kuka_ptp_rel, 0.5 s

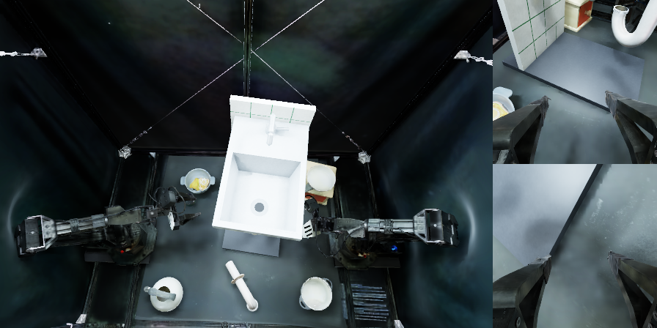R joints -12 -31 71 -3 13 60, 44 -224 63, 12 56 -82, 40 -79 -48, 60. L joints 24 -43 72 32 -11 -37, 104 185 177, 28 -89 -36, -93 -34 13, 60. Camera -219 2 1236, 44 -1 -90, 2 -100 2

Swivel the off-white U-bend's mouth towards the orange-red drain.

R: PTP_REL {A1 1.64, A2 2.65, A3 2.67, A4 15.45, A5 -16.59, A6 -21.49}
